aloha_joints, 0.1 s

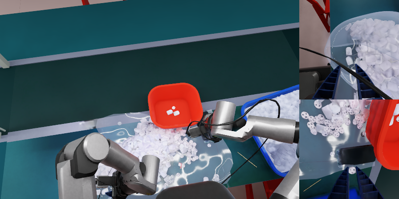R joints -79 -75 87 -113 109 -66 59, 378 -277 107, 17 -9 -98, 98 9 16, 15. L joints -104 27 -118 -120 -89 -81 75, 205 212 94, 1 64 -77, 99 -9 -7, 30. Camera 120 49 1102, 42 -7 -91, -17 -99 0
[-1.821, 0.475, -2.059, -2.090, -1.549, -1.415, 1.310, 0.30, -1.377, -1.301, 1.519, -1.973, 1.903, -1.159, 1.032, 0.15]

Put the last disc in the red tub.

[-1.821, 0.475, -2.059, -2.090, -1.549, -1.415, 1.310, 0.29, -1.467, -1.238, 1.414, -1.845, 1.800, -1.238, 1.148, 0.09]
